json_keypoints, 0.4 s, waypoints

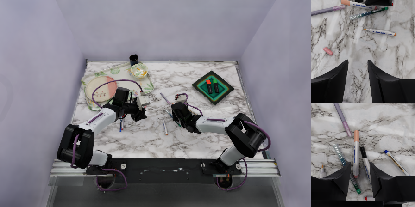R 307 -93 48, 79 10 -60, 18 -98 8, 41. L 275 108 100, 25 -79 -57, -94 -33 4, 41. Camera -160 54 966, 50 -1 -87, 0 -100 1
{"right": {"points": [211.9, -105.0, 120.0, 301.8, -63.2, 45.9, 312.8, -123.0, 50.5]}, "left": {"points": [244.9, 201.7, 168.0, 246.4, 97.6, 101.2, 303.6, 117.5, 98.8]}}

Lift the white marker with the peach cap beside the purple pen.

{"right": {"points": [219.5, -99.1, 132.5, 315.1, -51.5, 69.6, 326.1, -112.4, 70.6]}, "left": {"points": [243.2, 202.6, 179.8, 222.4, 96.8, 118.8, 283.9, 103.3, 117.9]}}
